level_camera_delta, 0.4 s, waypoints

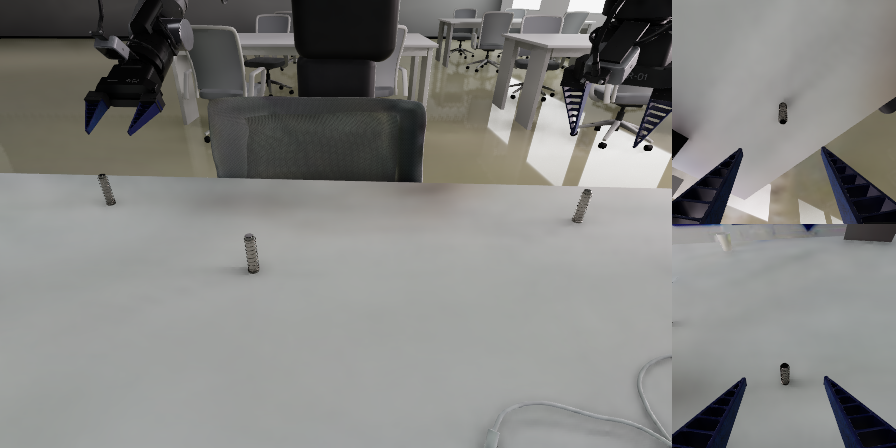R -417 205 690, -9 43 -90, -100 0 10, 80. L 394 171 547, 6 100 5, -66 0 75, 80. Camera 330, 0 51 86, 100 0 0

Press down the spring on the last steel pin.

done
